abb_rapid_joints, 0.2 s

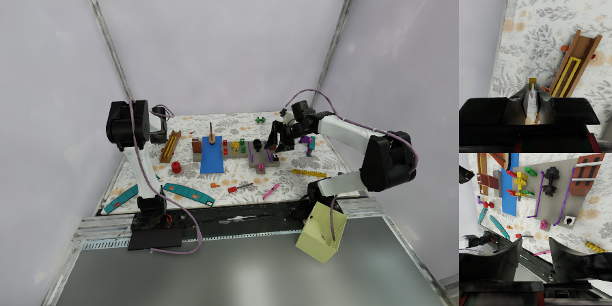R joints 13 61 44 -34 -23 21, 233 -166 148, 48 52 -71, 16 -85 -51, 61. L joints 2 101 55 1 -20 2, 421 384 59, 65 37 -66, 25 -93 -27, 16. Camera -381 67 707, 73 -6 -69, -8 -100 0
T_ROB_R: MoveAbsJ [13.3,60.6,44.0,-34.4,-22.7,20.7], vmax, fine, tool0;
T_ROB_R: g_MoveTo 60.9;
T_ROB_L: MoveAbsJ [2.2,100.9,54.7,1.0,-20.2,2.2], vmax, fine, tool0;
T_ROB_L: g_MoveTo 16.2;

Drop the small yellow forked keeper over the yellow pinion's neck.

T_ROB_R: g_MoveTo 60.4;
T_ROB_L: MoveAbsJ [-4.7,95.3,51.7,-2.1,-27.3,13.4], vmax, fine, tool0;
T_ROB_L: g_MoveTo 0.0;
